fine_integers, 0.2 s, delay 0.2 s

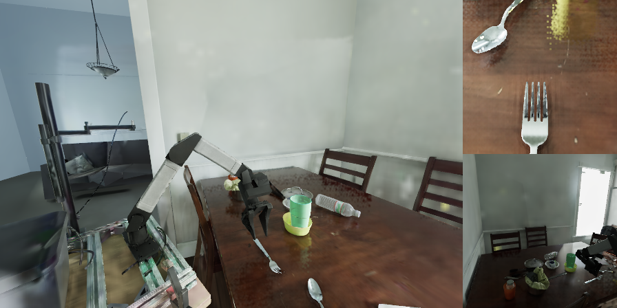R 313 -318 69, -32 -70 -64, -90 43 -2, 46. Camera -122 -618 482, 70 69 -20, 70 -72 -4
31348,-31794,6939,12373,-19848,6057,4564

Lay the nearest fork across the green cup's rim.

30407,-31987,5587,12202,-19730,5594,4582
